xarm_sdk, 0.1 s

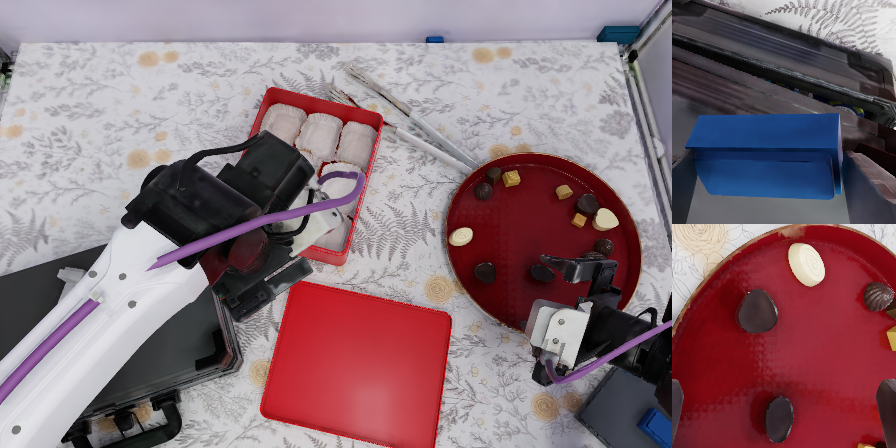R 270 -264 134, 54 62 -57, 82 -22 53, 88. L 300 118 160, 15 1 -99, -83 -54 -13, 63. Camera 146 -1 755, 34 -2 -94, -3 -100 1
right.set_servo_cartesian([270.4, -264.3, 133.9, 137.3, -39.0, 105.0])
right.set_gripper_position(850)
left.set_servo_cartesian([300.3, 118.0, 159.5, -172.3, -4.4, -57.3])
left.set_gripper_position(608)

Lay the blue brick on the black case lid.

right.set_servo_cartesian([270.2, -264.2, 133.9, 137.3, -39.0, 105.0])
left.set_servo_cartesian([272.8, 159.7, 176.6, -174.3, -3.5, -48.0])
left.set_gripper_position(575)
